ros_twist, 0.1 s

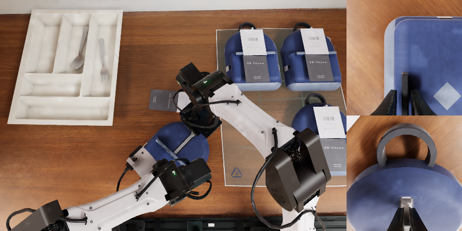R 291 17 82, -16 14 -98, -66 -75 0, 6. L 156 131 87, 27 30 -91, 75 -66 1, 15. Camera 59 55 896, 32 3 -95, 5 -100 -2

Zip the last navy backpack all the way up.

right_twist: {linear: {x: -0.019, y: 0.013, z: 0.000}, angular: {x: 0.02, y: 0.06, z: -0.05}}
right_gripper: {position: 0.032}
left_twist: {linear: {x: -0.012, y: 0.013, z: 0.070}, angular: {x: 0.00, y: 0.09, z: 0.01}}
left_gripper: {position: 0.032}
